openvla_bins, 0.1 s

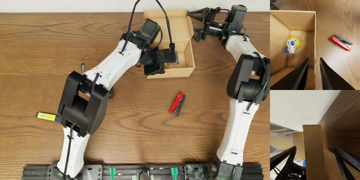R 236 -296 823, -89 -34 29, 12 45 88, 90. L 108 -87 760, 56 26 79, 5 94 -35, 27. Camera 789, 0 -33 -94

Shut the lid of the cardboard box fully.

125 127 129 127 127 126 255 128 128 128 128 128 128 0
